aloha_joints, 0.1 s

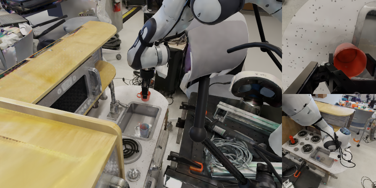R joints -7 61 -20 -93 37 149 -60, 584 -287 55, 1 1 -100, -18 98 1, 57. Camera 315 546 698, 27 -76 -59, -94 -34 0
[-0.121, 1.067, -0.348, -1.625, 0.649, 2.595, -1.040, 0.65]

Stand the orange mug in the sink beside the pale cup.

[-0.044, 0.982, -0.353, -1.742, 0.678, 2.652, -0.975, 0.20]
